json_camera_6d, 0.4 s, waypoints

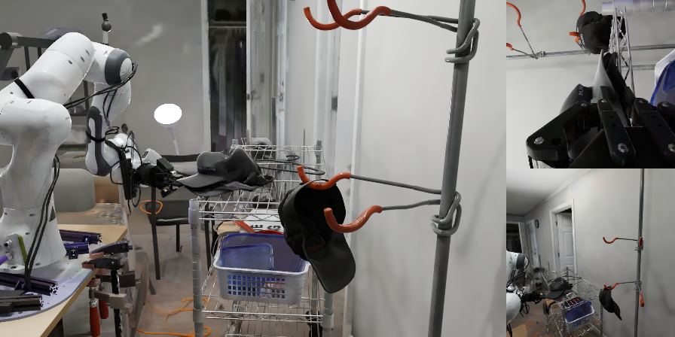R -237 39 1550, 75 11 -65, 9 96 26, 22. Camera 417, 0 -97 -23
{"arm": {"position": [-0.237, 0.039, 1.550], "rotation": [-0.656, 0.255, -0.710, 0.089, 0.961, 0.262], "gripper": 0.022}}

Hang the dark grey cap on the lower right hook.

{"arm": {"position": [-0.235, 0.022, 1.546], "rotation": [-0.662, 0.254, -0.705, 0.097, 0.962, 0.256], "gripper": 0.000}}
